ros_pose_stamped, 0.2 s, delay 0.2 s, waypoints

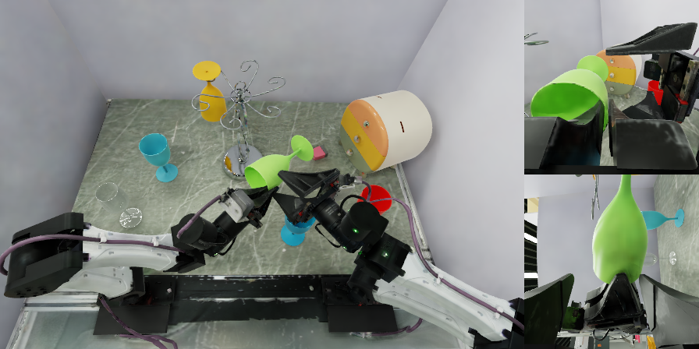R 182 -76 297, 79 61 -1, -5 5 -100, 86. L 183 -52 285, 64 -70 32, -74 -67 -1, 5. Camera -124 -4 854, 52 -4 -86, -1 -100 4
right_pose: {position: {x: 0.1821, y: -0.0763, z: 0.2968}, orientation: {x: -0.626, y: 0.337, z: -0.287, w: 0.642}}
right_gripper: {position: 0.0857}
left_pose: {position: {x: 0.1825, y: -0.0521, z: 0.2854}, orientation: {x: 0.533, y: -0.242, z: 0.743, w: 0.324}}
left_gripper: {position: 0.0055}

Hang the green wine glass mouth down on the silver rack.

right_pose: {position: {x: 0.1812, y: -0.0756, z: 0.2933}, orientation: {x: -0.625, y: 0.341, z: -0.289, w: 0.640}}
right_gripper: {position: 0.0869}
left_pose: {position: {x: 0.1808, y: -0.0457, z: 0.2961}, orientation: {x: 0.520, y: -0.226, z: 0.755, w: 0.330}}
left_gripper: {position: 0.0000}
